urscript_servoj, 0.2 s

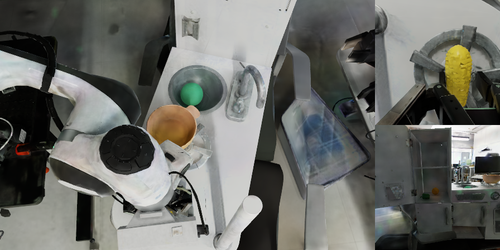R joints -36 54 13 -65 -12 120 -114, 700 -362 301, 8 -2 -100, -100 -2 -8, 41. Camera 739 -531 1038, 4 46 -89, 100 -7 0
servoj([-0.6201, 0.9364, 0.2192, -1.1258, -0.2044, 2.0993, -1.9841])
rq_move(130)

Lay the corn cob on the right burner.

servoj([-0.6317, 0.9234, 0.2242, -1.1478, -0.1852, 2.1275, -2.0068])
rq_move(91)
